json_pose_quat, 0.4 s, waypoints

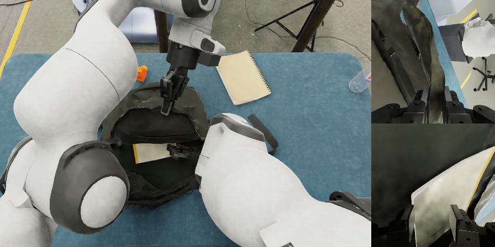R 470 22 39, 46 65 -61, -22 74 63, 36. L 508 35 266, -70 30 -65, -55 35 76, 12. Camera 210 -9 852, 39 0 -92, 0 -100 0
{"right": {"position": [0.470, 0.022, 0.039], "rotation": [0.261, -0.019, 0.896, 0.358], "gripper": 0.036}, "left": {"position": [0.508, 0.035, 0.266], "rotation": [0.251, 0.461, -0.782, -0.337], "gripper": 0.012}}

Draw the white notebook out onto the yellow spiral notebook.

{"right": {"position": [0.470, 0.036, 0.056], "rotation": [0.219, 0.017, 0.843, 0.491]}, "left": {"position": [0.508, 0.035, 0.265], "rotation": [0.250, 0.458, -0.784, -0.335], "gripper": 0.000}}
